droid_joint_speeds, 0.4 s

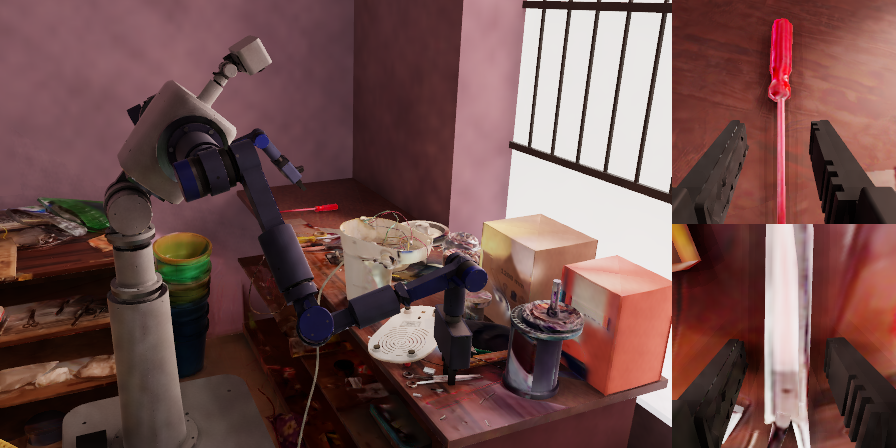R joints -37 51 96 -89 37 106 10, 481 -582 12, 0 0 -100, -28 -96 0, 34. L joints 27 54 -81 -88 -35 68 -6, 557 662 116, 61 -1 -79, -1 -100 0, 27. Camera -243 -1652 849, 36 87 -34, 93 -38 0

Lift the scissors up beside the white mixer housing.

[0.00, 0.00, 0.00, 0.00, 0.00, 0.01, 0.00, 1.00, 0.00, 0.00, 0.00, 0.00, 0.00, 0.00, 0.00, 0.66]
